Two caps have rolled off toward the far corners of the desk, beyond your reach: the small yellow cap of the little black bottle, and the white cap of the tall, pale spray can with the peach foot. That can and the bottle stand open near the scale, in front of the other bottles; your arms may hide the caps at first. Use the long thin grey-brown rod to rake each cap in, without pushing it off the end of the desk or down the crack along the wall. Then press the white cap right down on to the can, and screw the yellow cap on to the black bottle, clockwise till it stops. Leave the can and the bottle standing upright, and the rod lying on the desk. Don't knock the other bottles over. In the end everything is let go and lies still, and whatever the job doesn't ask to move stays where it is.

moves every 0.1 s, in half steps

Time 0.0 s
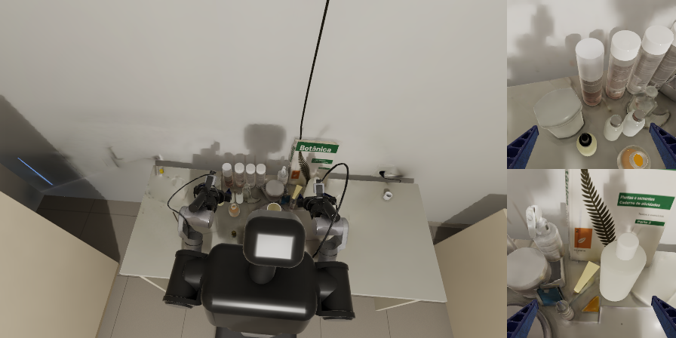C559 R572796396495558582600500507104e571792291 L464795406521557579597501474103e442793302

L488502497496496500500
L473502495492492501500
L452504481484482504500e456488521
L438510466478476504500e442484524
L434520444470472505500
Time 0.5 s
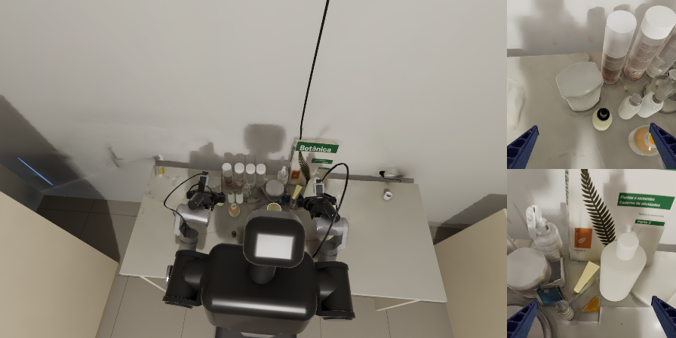C559 R572796396495558582600500507104e571792291 L454798400508569572599500489103e433790305

L432530426466468503500
L441540415466464501500e392458503
L452552406464464498500e312406505
L457574392458464500495e327396501
L460588383454462499495e389416493
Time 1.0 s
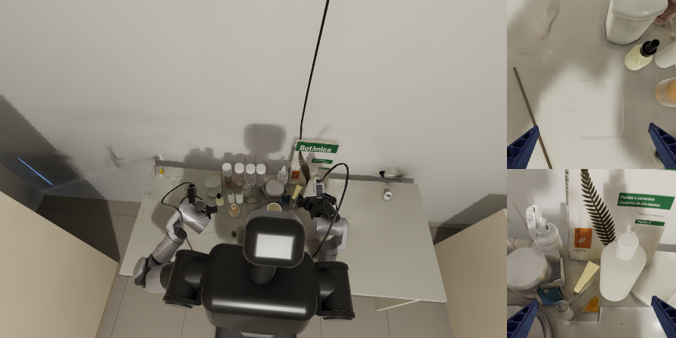C559 R572796396495558582600500507104e571792291 L442811378492588547598498521101e410778306

L471592390457464494500
L480590403461464490500
L492580420467468487500e493498469
L493570434473472489500
L493550454481482494500
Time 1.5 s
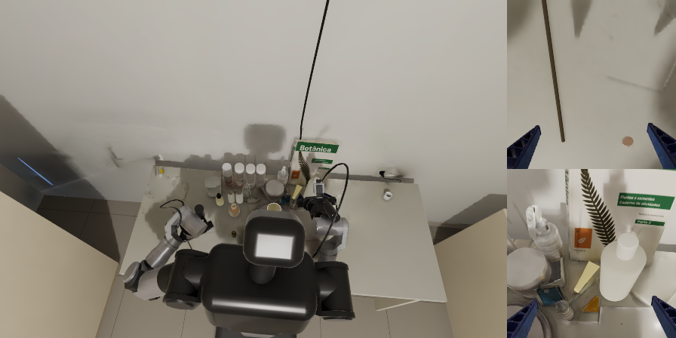C559 R572796396495558582600500507104e571792291 L438830357491598516588500548099e404774300

L499536468487488493500e483484492
L501516486494494497500e480480502
L493506495
hold
hold
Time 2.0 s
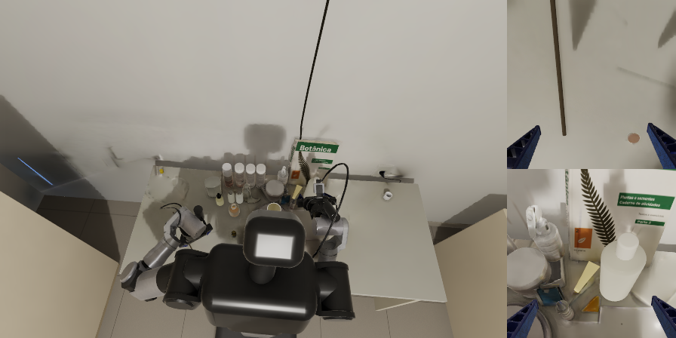C559 R572796396495558582600500507104e571792291 L438834355493599512586500552099e402772298

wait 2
L497506490504500502490
L494512482506500503490
L490524461511500507473e473472452
L485532449517500510478e471464435
L486542437515502511467
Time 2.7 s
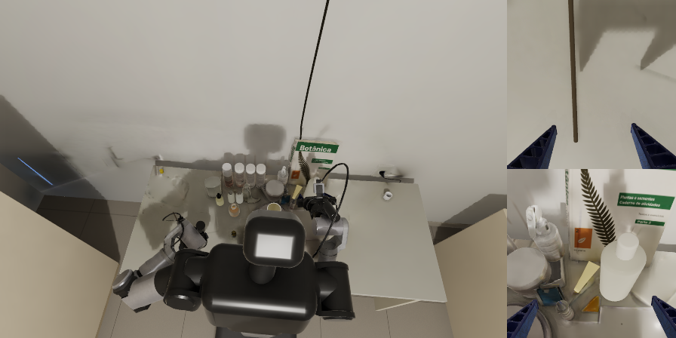C559 R572796396495558582600500507104e571792291 L435839348486596523585500552065e399768289

L490546439513502509478
L495542454509502505478
L501540468504500502489
L499530486502498502492
L499522492
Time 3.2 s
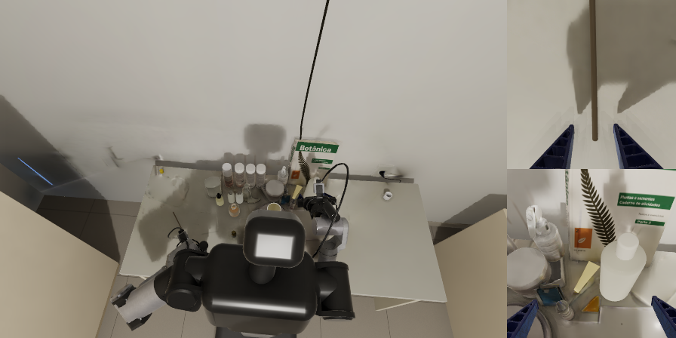C559 R572796396495558582600500507104e571792291 L433848341482594529586500552037e400767277

L500508498
hold
hold
hold
L502502502500500500490
L502504502500502498490
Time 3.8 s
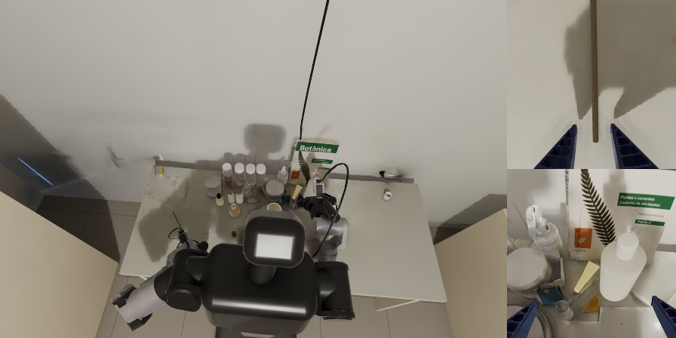C559 R572796396495558582600500507104e571792291 L434849341482594529586500552030e401767277

L502506504500502500485
L498504502500500502490
L500506502500500500494
L500506500
L498504500
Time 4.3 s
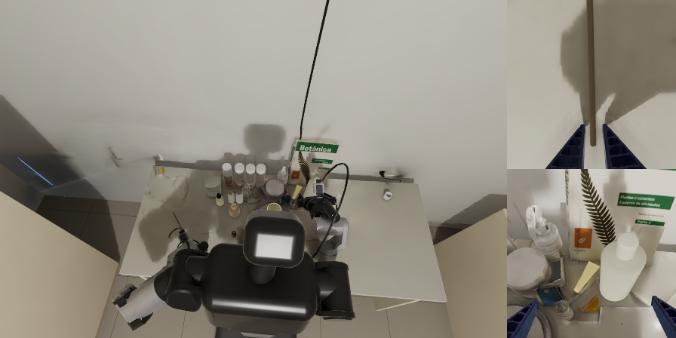C559 R572796396495558582600500507104e571792291 L434850341483594530586500551018e401768277

L500504500
L500504500
L500504500
L500504502
L500504500
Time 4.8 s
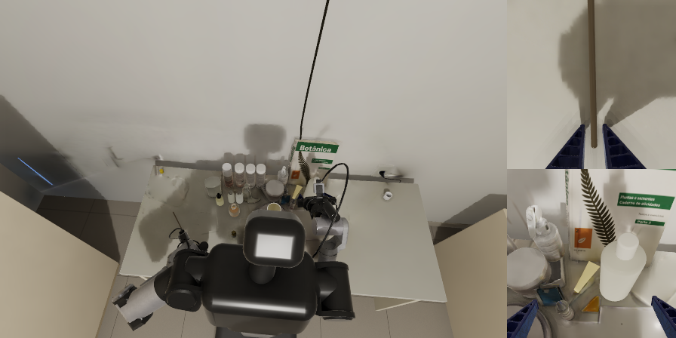C559 R572796396495558582600500507104e571792291 L434851341482594529586500552018e401768277

L500504500
L500504500
L500500500
hold
L500498500
L500496498
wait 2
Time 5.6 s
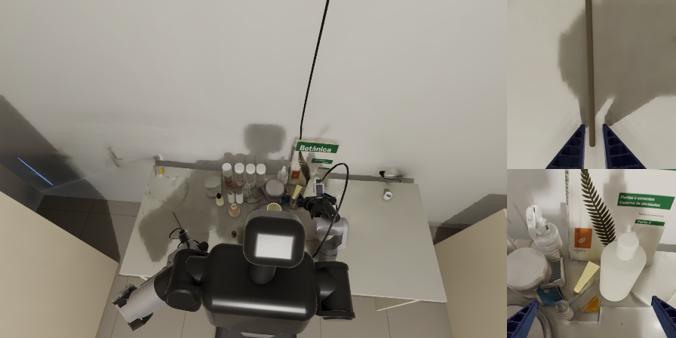C559 R572796396495558582600500507104e571792291 L434850341483594530586500551018e401768277

L496500500500500500482
L498498500500500500482
L498500500500500500493
L500500500500500500495
L500500500500500500495
L500500500500500500495
L500492500
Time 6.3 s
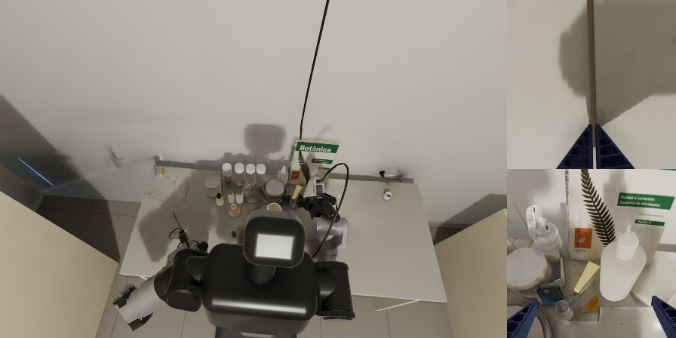C559 R572796396495558582600500507104e571792291 L434850341483594529586500551005e400767278

L498486500
L487474509498504502495
L476466519498506504495
L452460545499514508495
L436462559495520511495
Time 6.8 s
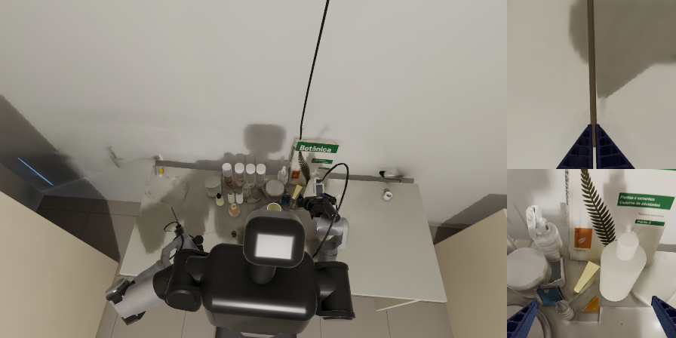C559 R572796396495558582600500507104e571792291 L427843345482594527590505544005e396762283

L413466579495524515495
L402474586494528517495
L394478589496528519495e477462551
L394482587496526519495e486470544
L396486585496524519495
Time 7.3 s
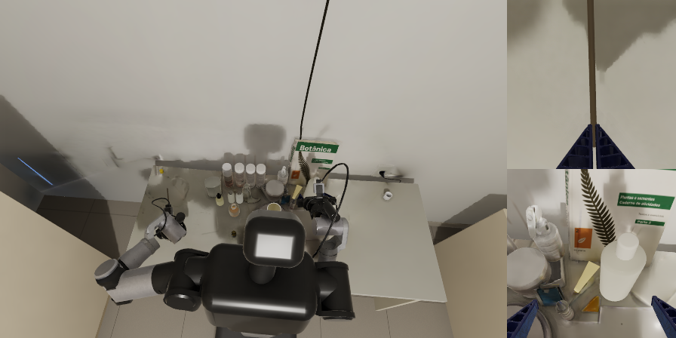C559 R572796396495558582600500507104e571792291 L403838366475593527596521518005e389751296

L394486589498526518495
L396490585498528518495
L394492583498526520495
L394494583498526520495
L396494583500526518495
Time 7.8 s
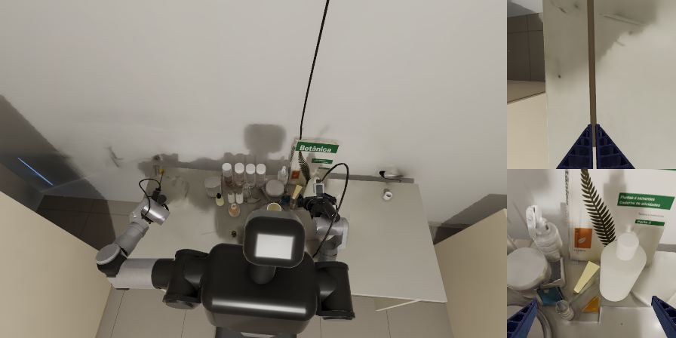C559 R572796396495558582600500507104e571792291 L376836388468589533592537491005e389748308

L396496583500526518495
L396496581502526518495
L409498571504522516495
L418498561503518514495e527524546
L446502544501512510495
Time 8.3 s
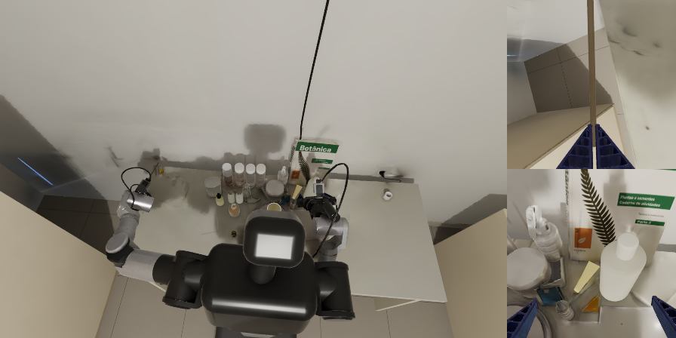C559 R572796396495558582600500507104e571792291 L353835405463583542582550472005e393751318

L465500530503504506495
L486498518
L496500504
hold
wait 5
L504514500
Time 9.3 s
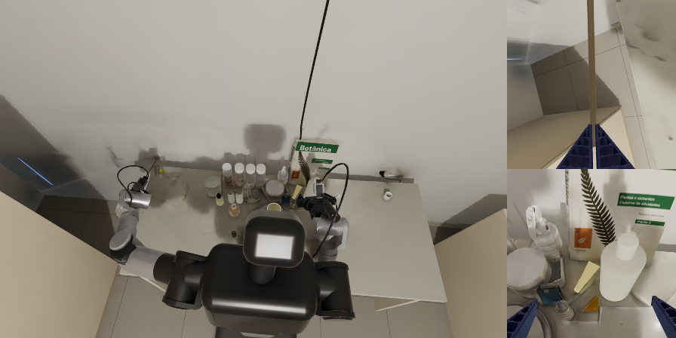C559 R572796396495558582600500507104e571792291 L350835408462582543580552471005e396753322

L508528497
L505544493
L504550496500500498495
L504538496
L504522496
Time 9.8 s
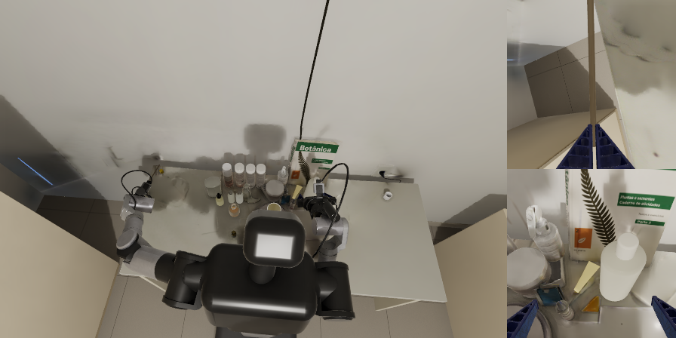C559 R572796396495558582600500507104e571792291 L352845408463583543581551471005e399757323

L514508495500502502495
L525504491
L525500489498510502495
L518496494498516504495
L512496495501522508495
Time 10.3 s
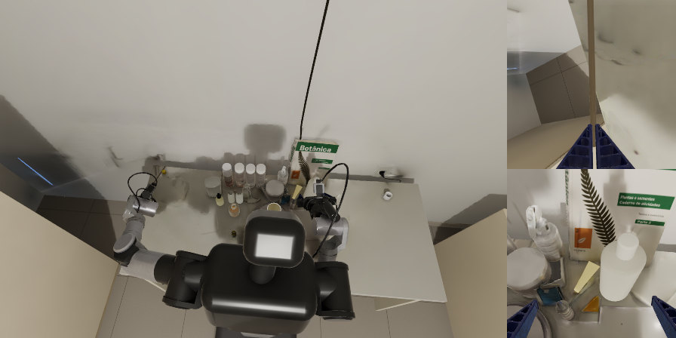C559 R572796396495558582600500507104e571792291 L357845407465581546577553464005e397757319

L514496497503524512495
L513496493501526514495
L518494494503528514495
L514494495503530514495
L515496492503528512495
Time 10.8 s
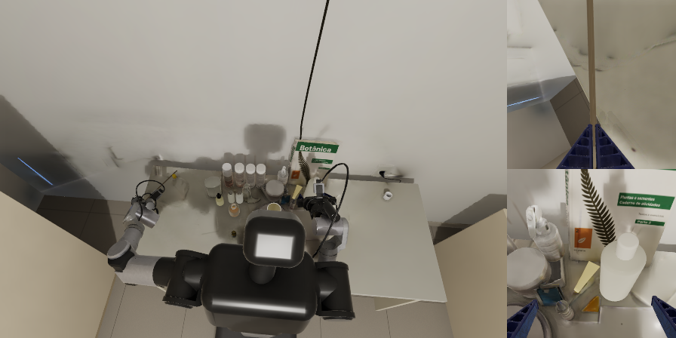C559 R572796396495558582600500507104e571792291 L361843407469576557559563449005e393755311

L513494493505528512495
L515494490505528510495
L511496491503528508495
L511496491502528504495
L512500483500526502495
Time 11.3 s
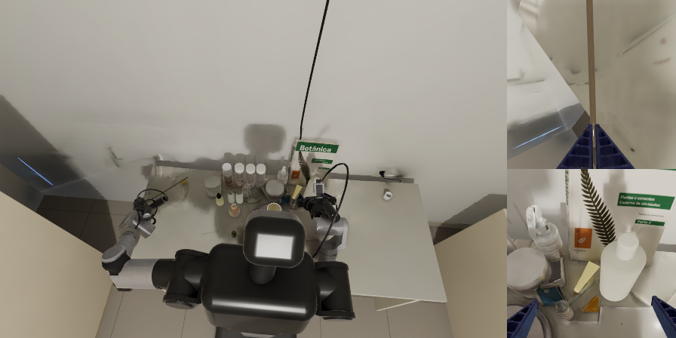C559 R572796396495558582600500507104e571792291 L366842405481571567541568439005e390752305

L512502477498522502495
L524504463498514500495
L531502451498506500495
L538502442
L540500440
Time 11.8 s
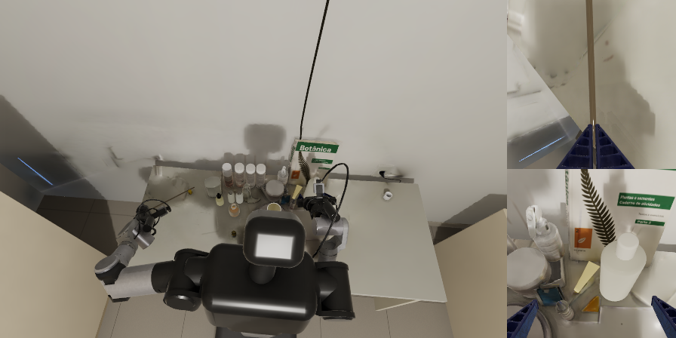C559 R572796396495558582600500507104e571792291 L373842395486572568535568435005e388750295

L540500438
L538500440
L537498444
L533498446
L528498457
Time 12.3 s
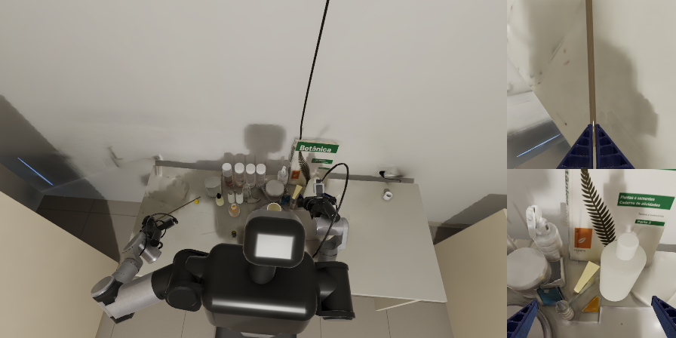C559 R572796396495558582600500507104e571792291 L382842381487572568535568435005e390752281

L522500462
L510498483
L498500496
L491498509
L487498513
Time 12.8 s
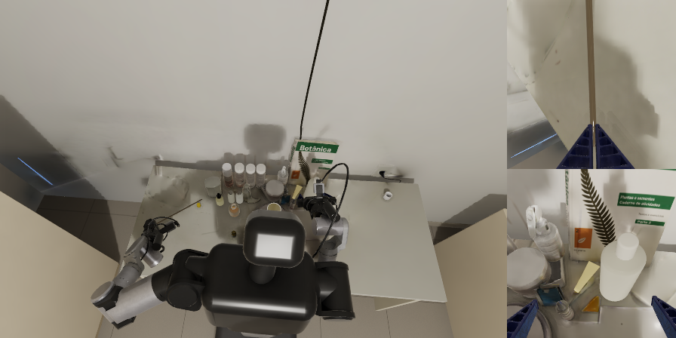C559 R572796396495558582600500507104e571792291 L384842378487572568535568435005e391752277

L493498511
L496498504
hold
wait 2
R490490503499500506500 L497488494
R481480506499500510500 L499474490
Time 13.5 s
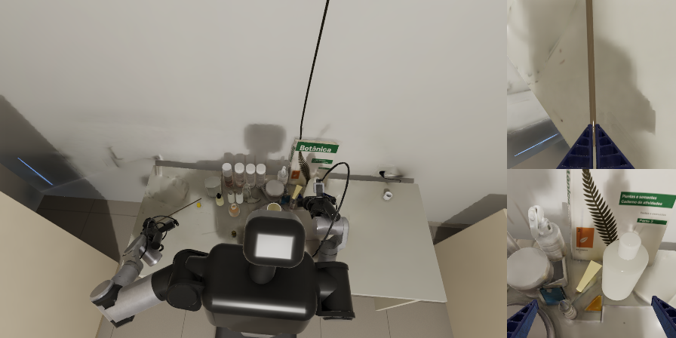C559 R571795397493558581600502506104e571792294 L383841379486572568535568435005e390750278

R461456510498500520495e527488548 L501446486
R445440512495500529495e535482569 L502426480
R431418513491500533492 L516408482
R421408512486502542494 L531400485
R418406508482504544491e559436609 L559402502
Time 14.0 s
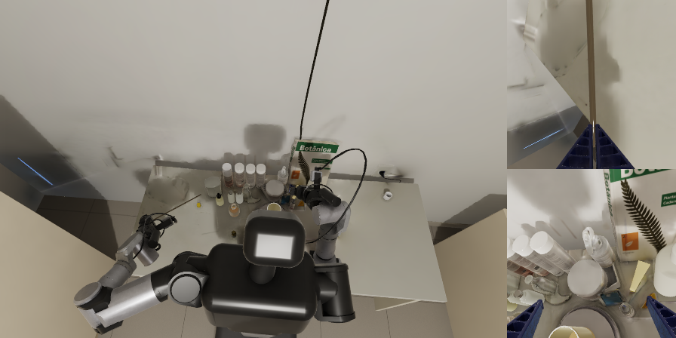C559 R554778399476561575594534502093e574784314 L387820375486572568536567435005e387735275

R422412502476504543493e616414591 L578412512500504500495
R435426490468506537490e613398585 L603424526500506498495
R438432486465510536493 L612434533498506498495
R452448483463514530491 L623442540498510496495
R456458478461514528494e533420547 L626450538495510494495
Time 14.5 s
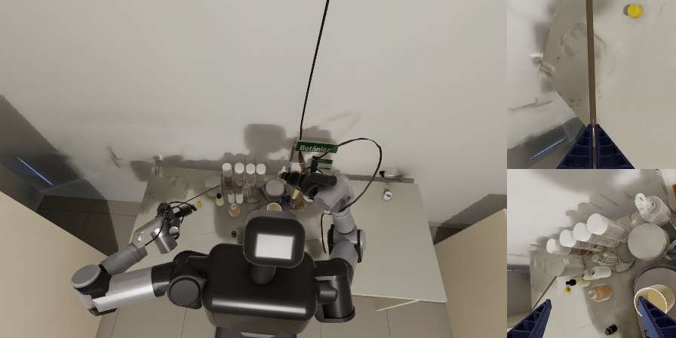C559 R537761394459570558575562479079e593763332 L413804381490575565535564432005e384729288

R469474475458518524490 L628456533491512493495
R475484472456522521493 L630456531491516491495
R485500469453526517490e522450516 L627458525487520489495
R493508469455528515493e523458508 L631462521483522488496
R501522468453530511490 L630462513476526484496
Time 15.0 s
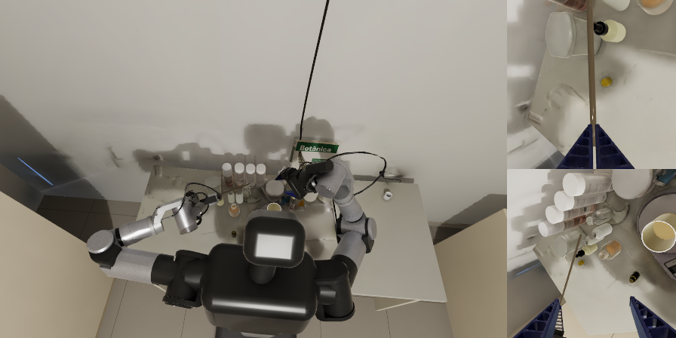C559 R532760386456582536554557438063e598750337 L446795385507585553529549418005e388731316

R507528467453534509493 L633464503472528483496
R513538467452538505490e523482494 L621464486466530483496
R519544466452540503493e525484489 L619468468458536482496
R523550466454542499491 L597472462458532484496
R525554467454544499494 L578478458461528488496
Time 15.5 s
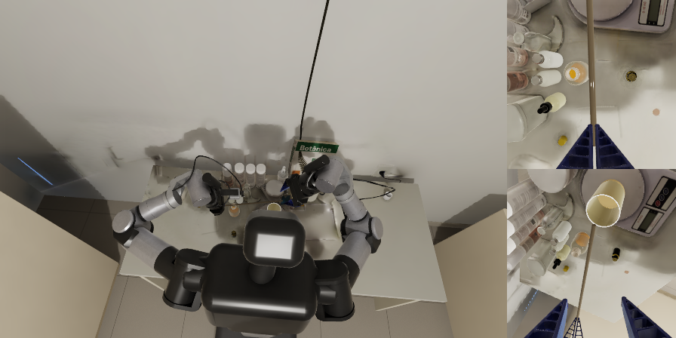C559 R536770377462591514523524406049e602748336 L475788377530594514507512401005e400738338

R525548469460540498492e524492483 L551486467471522493496
R525542473463536496495e530484483 L532490479481514494496
R518530482476526496500 L513496489490506497496
R511520489484518498500 L504500498e496476502
R506510495492510499500e514486495 Le492476501
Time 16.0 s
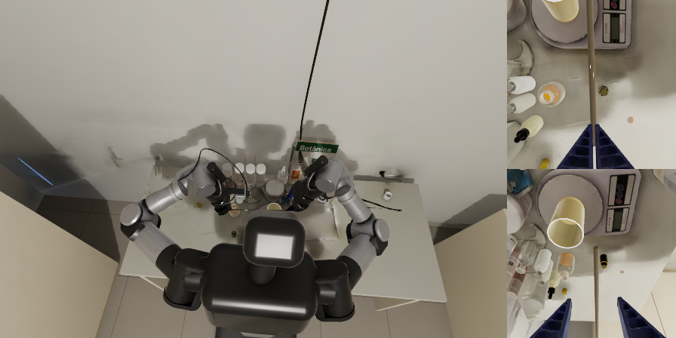C559 R540778372465594501499501400043e606747333 L481787373534594499498500400005e405738343

R504506498e514484495
hold
hold
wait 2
R500512502500500500493
R500524500500498502493
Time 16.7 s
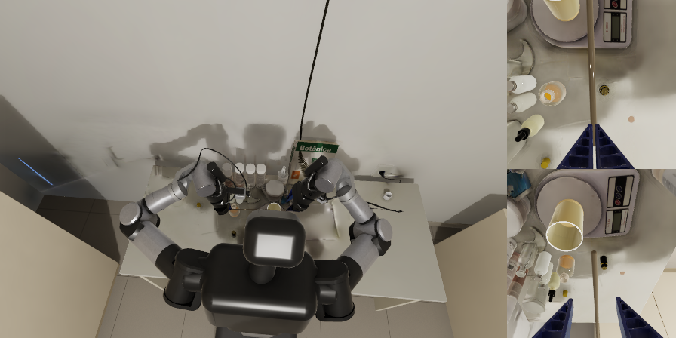C559 R540780372465594501498500400039e608745332 L481787373534594499498500400005e405737343

R500542498500498502487
R498550498500500502490e524494477
R498540496500498502488e526482481
R506530495500498498493
R500514496
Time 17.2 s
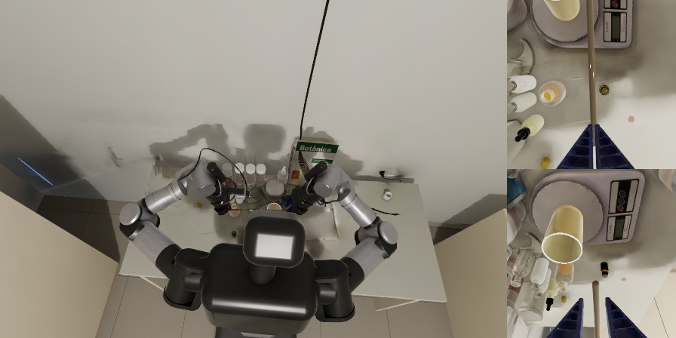C559 R540788372464593501498500400022e612745328 L480787373534594499498500400005e405737343

R500508498
R498502498500498500479e510480499
R498502498500500500479e512476499
R502502502500500500492
R502502500
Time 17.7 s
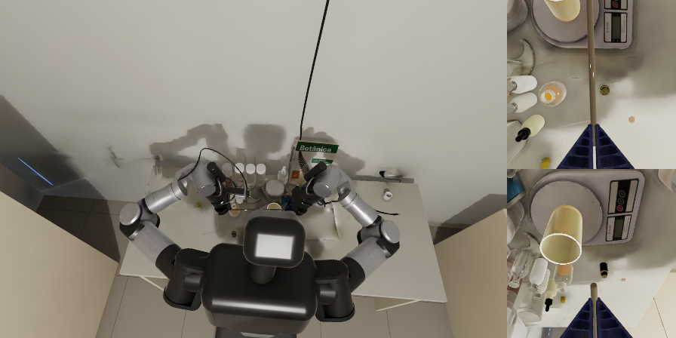C559 R540789372464593501499500400005e613743328 L481787373534594499498500400005e405737343

hold
hold
hold
hold
hold
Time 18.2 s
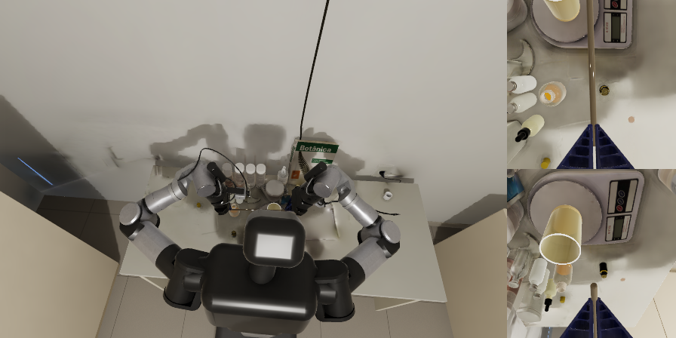C559 R540789372464593500499500400005e613743328 L481787373534594499498500400005e405737343

hold
hold
L500500500500500500514
hold
L500496500500500500511
L500492500
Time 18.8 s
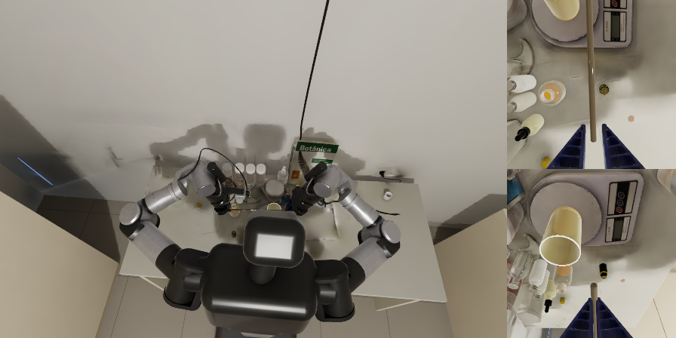C559 R540789372464593500499500400005e613742328 L480787373534594499498500400017e405736343

Re504486502 L498478502500498500511e496472502
Re504484502 L497464506500496500511e494462503
R514500501502504500496 L476462521502482504509
R528500499502508500496 L459466532501470506500
R558500494506518499496 L433486549499454508500
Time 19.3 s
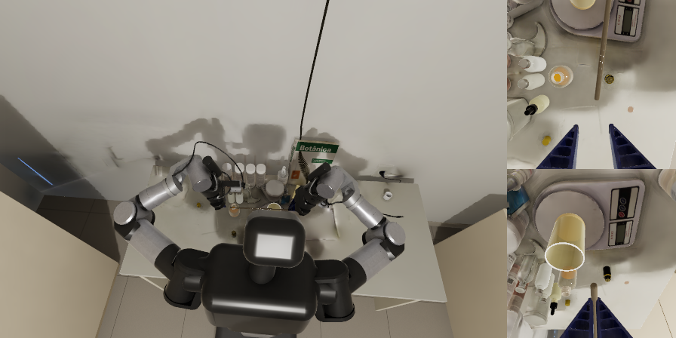C559 R545789372465593504493501400005e617739323 L473779378530595504514500401030e403729342

R580500492508526501497 L416508561497442510500
R605502487508534501497 L408540564495434513505
R619502486508538501497 L408562562493430513505
R627506487510538499497 L415582553489428511505
R625508487510538499497e528440381 L422594548489428509500
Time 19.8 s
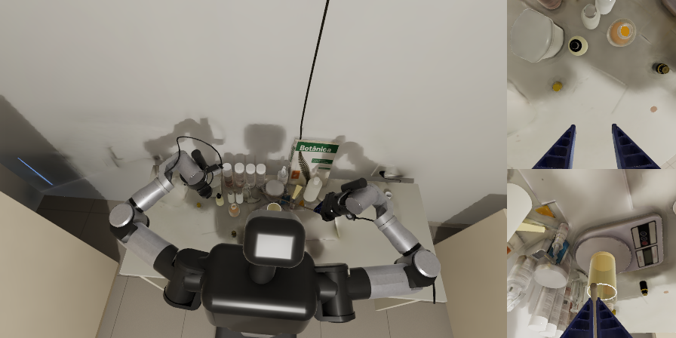C559 R574790371468592523462510408005e630729296 L450792394513598514569501428036e401730339

R625512485510540499497e513454390 L438608538487430507500
R625514485510540499497 L445614534487430507500
R627516485508540497497 L455622529484430506505
R630518489510540497497 L458626524484430504505
R626520493510540495497 L466616518486438501500
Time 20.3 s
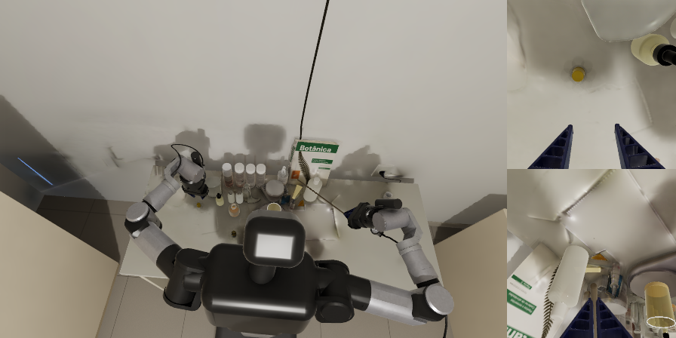C559 R608793368483590541433520428005e630730273 L437821402501600506598500482040e408743344

R626524491510540495497 L471602513488446501500
R622528494510540495496e482546460 L481572510490460501500
R624532494510542495497e483546470 L488548505494474501500
R618536496508540495497 L497520508498488500500
R618538498508538495496 L500508502
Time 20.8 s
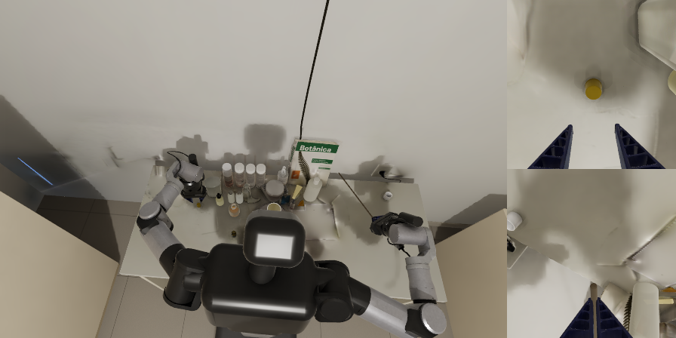C559 R641801366506587549413529459005e626740263 L433835404499600500600501508040e415749347

R614548495508540495496
R612552497507540493496e488546505
R606560497507538491496e488554517
R605564502507538491496
R599572500505538491496
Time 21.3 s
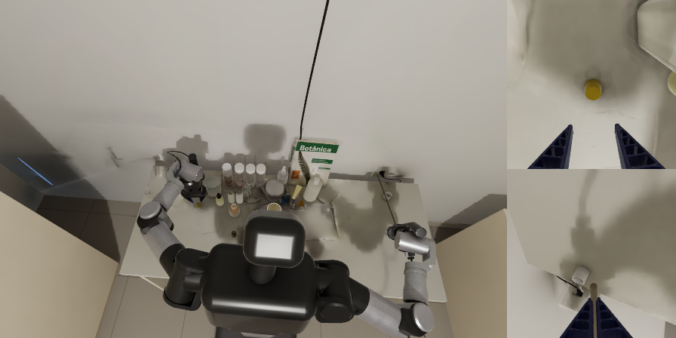C559 R672816363531582547408538495005e623751266 L434835404499600500600501508040e415749347

R597576502505538491497
R579574504505532493497
R567564505503528494497e480554556
R545544508504520496496e483540546
R527528511504514498497
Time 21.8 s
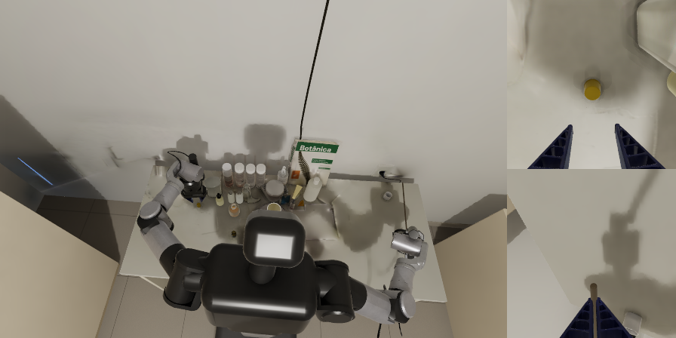C559 R690832361548579538412543519005e619763277 L434835404499600500600501508040e415749347

R515508511
R499502512
R497496512
R497494512
R497494512
R497494512
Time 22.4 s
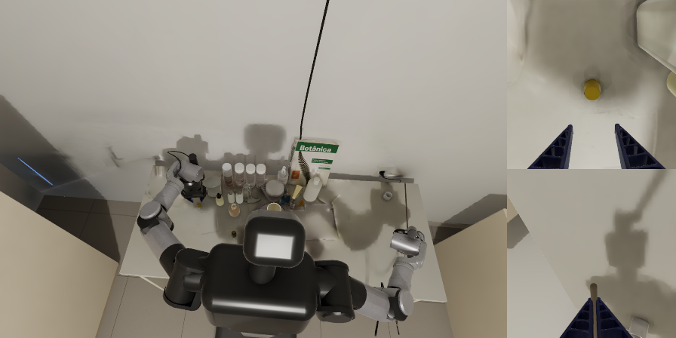C559 R691834361549579537413544521005e619764279 L434835404499600500600501508040e415749347

R499494512
R499496508
hold
hold
hold
R502512498492500503496 L498516504
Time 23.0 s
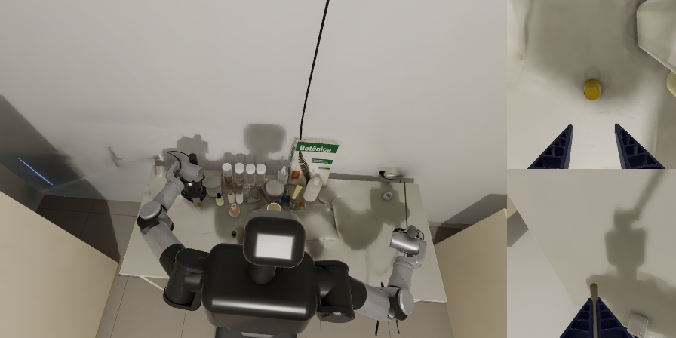C559 R691834362548579537412544520005e619763280 L434835405499600500600500508040e416750347

R502526496484500504496 L499530508
R501546494476500504496 L495550509
R501564492472500505496 L493560511
R502558496480500504496 L494554503
R498548498492500501496 L496540500
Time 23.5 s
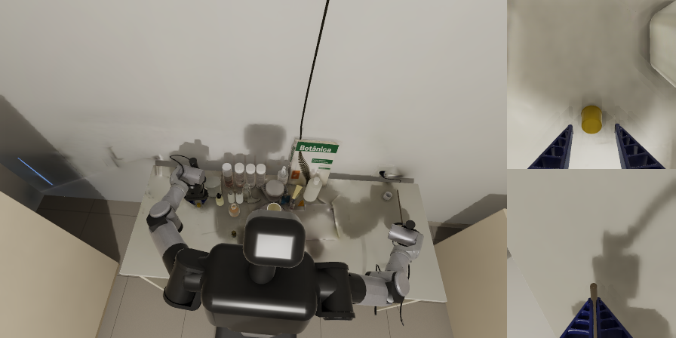C559 R692845362546586524411544513005e619763292 L434847406500600500600500507040e423754349

R490530499 L496524500
R482518500 L496512498
R472506505 L496504500502498500460
R461504508498498502496 L498502500500500500460
R463502510498490502496 L496502498500500500473
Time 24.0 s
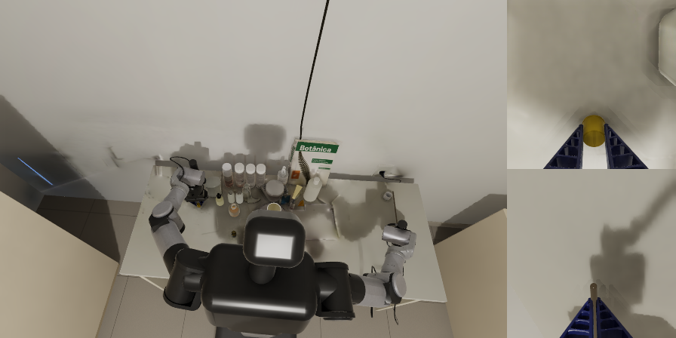C559 R686848362545586523411544512005e617765291 L433850407500600500600500508021e424756349

R471502511500484500496 L498500500500498500480
R475502509500482502496 L500500500500498500480
R473500511500480504497 L498500498500500500480
R475498509501478506497
R473500509499478510497
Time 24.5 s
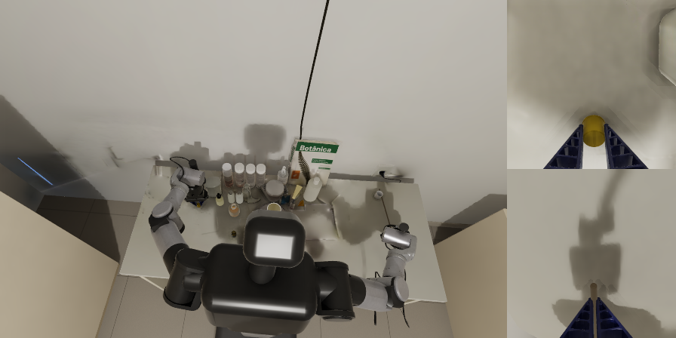C559 R679848365537588531408540496005e618765288 L433850406500600500600500508021e424755349

R475500507499478510497e502498502 L500492500
R476502502499478510497e500500504 L500482500
R474502503499480512497 L501464494500504500490
R476500500497480512497 L507450487500508500490
R476498502497480512497 L517440468500518500490
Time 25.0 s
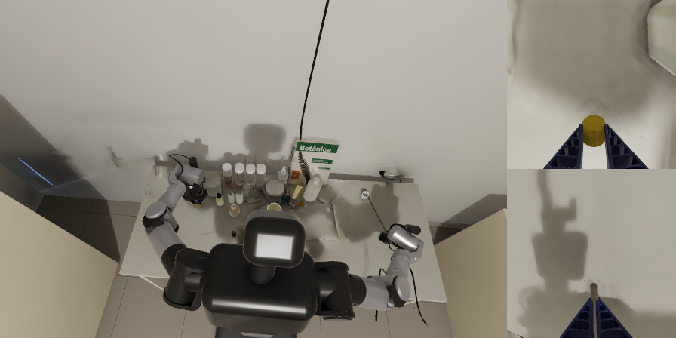C559 R672848366521591535408530476005e619763289 L434842404499600500600501504021e418752347

R476500500497480510497 L527434451500528498490
R476500498497478510497 L541438432500538498490
R476500498495478511496 L552446420500544500490e452488465
R476498498495480511497 L568458413500548500490e469498471
R472500497495478513497 L574466414500548498490
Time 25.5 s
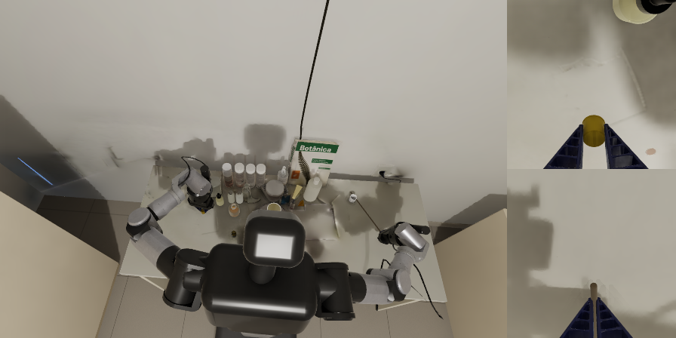C559 R665848366504594535412520456005e620761294 L446828386500600500595500470021e407749341

R473502495495478511497 L582476417500548498490
R475500494495480509496 L587486421500548500490
R473500493497480506497 L595496428500548500490
R473500493498478504496 L600502438500548500490
R473500491498478502496 L590506451500542500490
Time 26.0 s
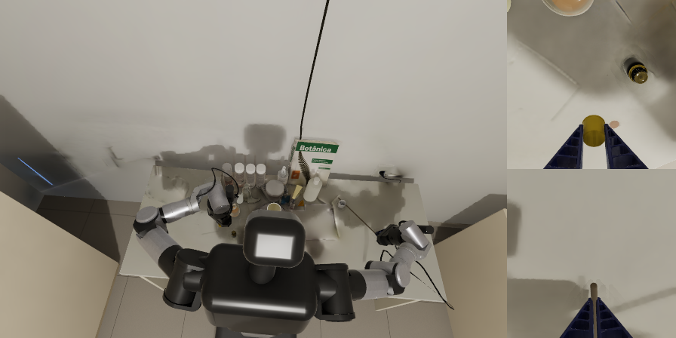C559 R658849364493595532422514439005e620759299 L468826369500600500575500434021e412752343

R473500491498478500496 L580508460500538500490e550506533
R470500483500480500496 L556508476500526500490e537494528
R465500475500482500496 L539506486500518500490
R463500468500488500496 L517504492500508500490
R458498464 L506502497
